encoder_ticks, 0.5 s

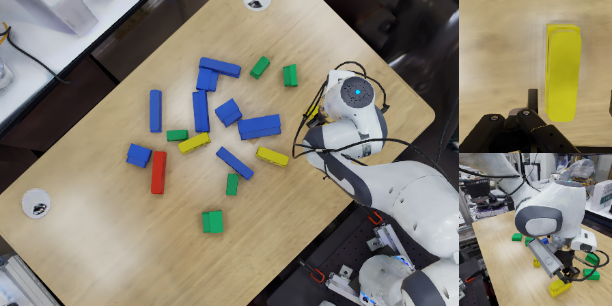R joints -10 10 -14 -136 6 146 -22, 465 -208 99, 0 0 -100, 12 99 0, 60. Camera 520 119 1339, 5 -5 -100, -71 -70 0
1939,2163,1890,503,2111,3712,1802,60

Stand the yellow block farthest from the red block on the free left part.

1923,2237,1906,500,2155,3788,1772,60
